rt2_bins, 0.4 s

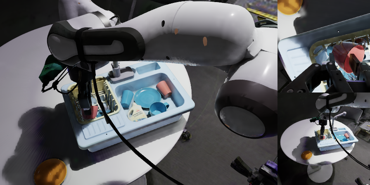R 721 141 105, -20 20 -96, 69 -67 -28, 29. Camera 262 414 772, 43 -49 -76, -75 -66 0

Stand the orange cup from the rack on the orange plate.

0 128 128 128 128 128 129 254
